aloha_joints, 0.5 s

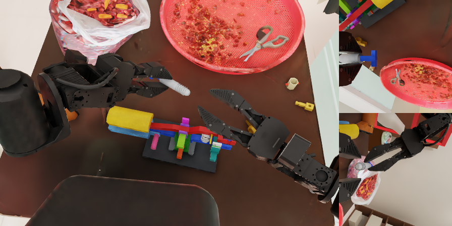R joints -67 -91 107 -133 -38 -28 -5, 381 -104 275, 57 82 -7, 80 -52 31, 38. L joints -99 57 -96 -144 -159 -44 24, 438 2 259, 43 -63 -65, 62 -31 72, 20. Camera 73 -45 819, 45 4 -89, 9 -100 0
[-1.721, 0.999, -1.672, -2.511, -2.778, -0.769, 0.427, 0.18, -1.177, -1.583, 1.864, -2.318, -0.660, -0.492, -0.081, 0.35]

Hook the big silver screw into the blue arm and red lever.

[-1.726, 0.964, -1.664, -2.521, -2.785, -0.775, 0.416, 0.07, -1.177, -1.583, 1.864, -2.318, -0.660, -0.492, -0.081, 0.35]
